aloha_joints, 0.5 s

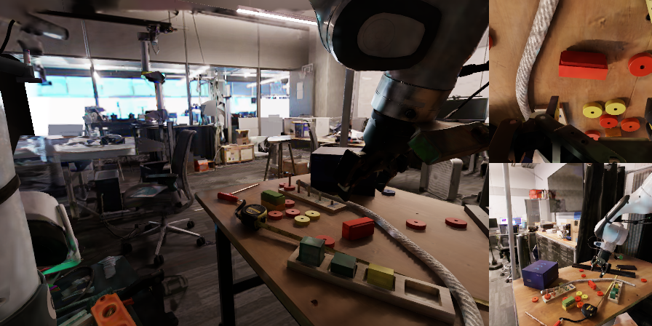R joints 4 9 -25 -129 39 132 -122, 527 -112 98, 17 36 -92, -95 30 -5, 81. Camera 78 -308 255, 63 75 -20, 77 -64 -3
[0.077, 0.158, -0.432, -2.253, 0.677, 2.305, -2.127, 0.99]

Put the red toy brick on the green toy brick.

[-0.007, 0.323, -0.403, -2.145, 0.910, 2.176, -2.294, 0.99]
